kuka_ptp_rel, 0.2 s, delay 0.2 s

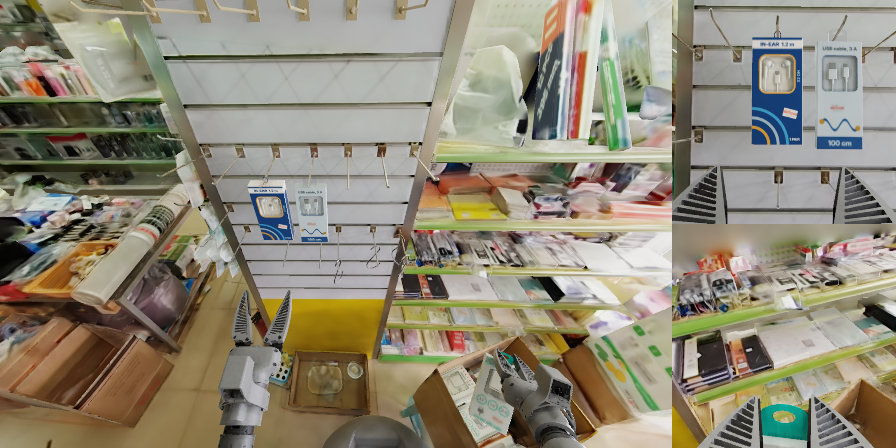R joints -103 -1 2 -150 27 -55 -36, 463 -298 1157, 80 -25 -54, -34 -94 -6, 38. L joints 105 -4 -26 -145 -14 14 -18, 503 356 1394, 99 1 12, 1 -100 -1, 94. Camera 196 177 1901, 75 3 -66, 2 -100 -1

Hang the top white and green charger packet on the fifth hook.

R: PTP_REL {A1 0.98, A2 -3.76, A3 -4.39, A4 -2.23, A5 -1.35, A6 0.82, A7 1.35}
R: GRIP(32.9)
L: PTP_REL {A1 0.08, A2 -0.03, A3 -0.01, A4 0.01, A5 -0.03, A6 -0.04, A7 0.00}
L: GRIP(95.6)
